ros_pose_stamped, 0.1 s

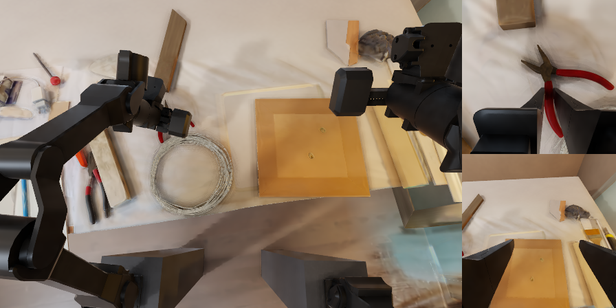R 356 -224 277, 76 1 -65, 3 -100 1, 86. L 402 194 23, 33 -7 -94, -23 -97 -1, 9. Camera 106 3 626, 33 1 -95, 2 -100 0
right_pose: {position: {x: 0.3557, y: -0.2245, z: 0.2775}, orientation: {x: -0.908, y: -0.014, z: -0.418, w: 0.001}}
right_gripper: {position: 0.0859}
left_pose: {position: {x: 0.4020, y: 0.1940, z: 0.0227}, orientation: {x: 0.978, y: -0.116, z: 0.171, w: 0.016}}
left_gripper: {position: 0.0093}

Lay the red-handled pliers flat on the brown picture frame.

right_pose: {position: {x: 0.3557, y: -0.2244, z: 0.2777}, orientation: {x: -0.908, y: -0.014, z: -0.419, w: 0.001}}
right_gripper: {position: 0.0860}
left_pose: {position: {x: 0.4027, y: 0.1940, z: 0.0394}, orientation: {x: 0.977, y: -0.118, z: 0.175, w: 0.016}}
left_gripper: {position: 0.0000}
